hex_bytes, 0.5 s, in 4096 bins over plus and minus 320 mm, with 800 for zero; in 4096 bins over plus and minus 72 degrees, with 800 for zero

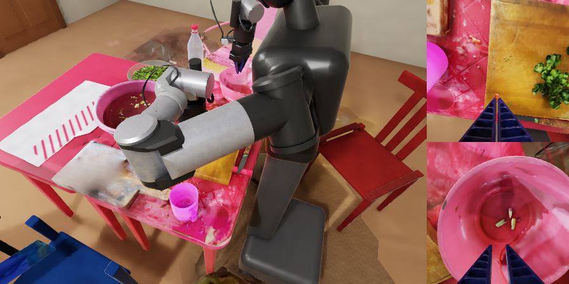R 126 635 1003, -9 99 8, 69 0 73, 19. L -51 656 539, -1 100 0, 15 0 99, 5. Camera 793, 1 75 66, 100 -1 0

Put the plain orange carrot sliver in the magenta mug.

800800800800800800CEF8544B77F97FC7FF803FDA
